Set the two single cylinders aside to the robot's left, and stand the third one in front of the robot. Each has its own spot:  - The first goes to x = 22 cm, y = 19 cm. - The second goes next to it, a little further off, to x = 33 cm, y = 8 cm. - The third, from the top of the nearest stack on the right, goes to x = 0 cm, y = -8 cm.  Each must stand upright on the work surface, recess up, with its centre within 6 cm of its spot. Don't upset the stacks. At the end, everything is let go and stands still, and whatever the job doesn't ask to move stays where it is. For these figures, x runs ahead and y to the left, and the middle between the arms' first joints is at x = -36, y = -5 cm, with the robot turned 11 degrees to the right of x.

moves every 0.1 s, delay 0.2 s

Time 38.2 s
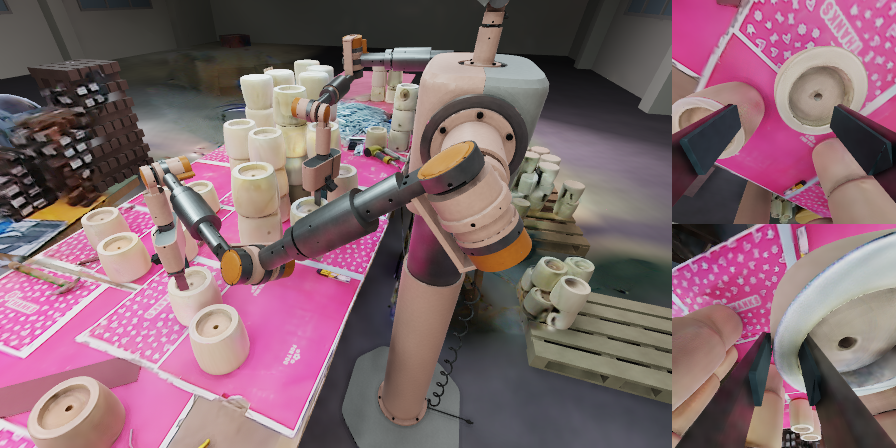C535 R484644473493599510440504420023e513551543 L396655405499600500466500594078e458596353

R498543454500485504490e497522455
R500525472500491502490e499513473
R501509489500496501490e500505489
R500502497
hold
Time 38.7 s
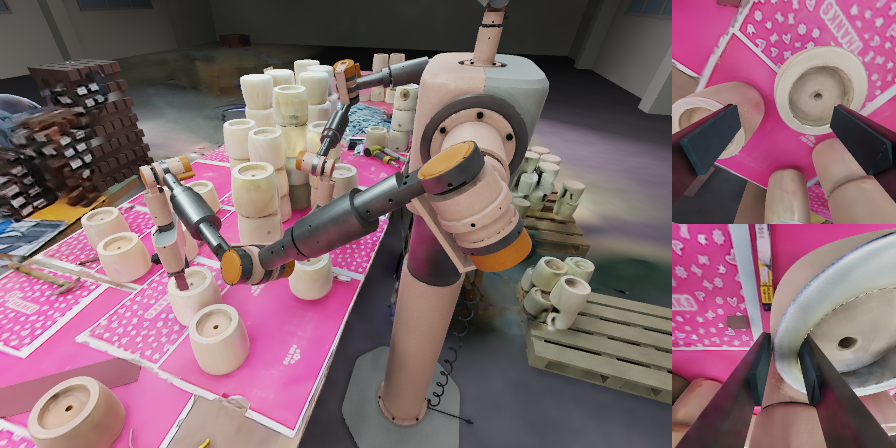C535 R482668450484598507464501407023e509564520 L396655405499600500466500594078e458596353

hold
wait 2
R500505500
R500510500
R500512500
R501513500e505525504
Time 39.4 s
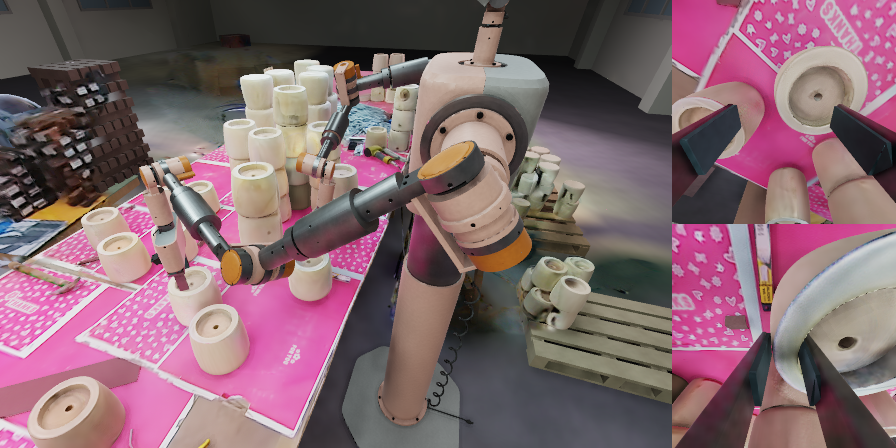C535 R482669450484598508464501407023e509566519 L396655405499600500466500594078e458596353

R501509500e505526506
R501506499
R500502499499501500517
R500500500500501500517
R500501500500500500509
